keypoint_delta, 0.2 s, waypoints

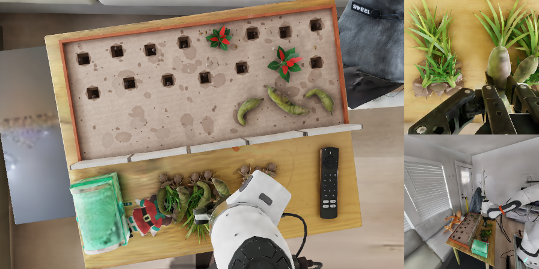R 80 712 -178, 1 100 -3, -99 1 -16, 17. Camera 777, 5 100 -6, 100 -5 0

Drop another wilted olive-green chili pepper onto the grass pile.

R500512496479499502513499508
